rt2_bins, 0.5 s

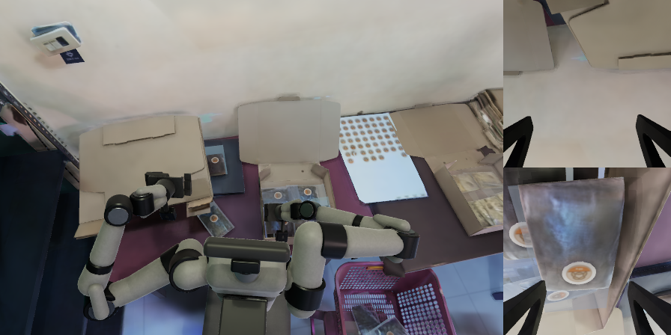R 301 -85 111, 32 25 -91, -14 97 22, 70. L 281 252 415, 79 -3 -61, 0 100 -4, 89. Camera -181 -17 1263, 51 3 -86, 7 -100 1

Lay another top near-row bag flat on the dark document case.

0 126 128 116 128 130 128 56 128 128 128 128 128 128 1
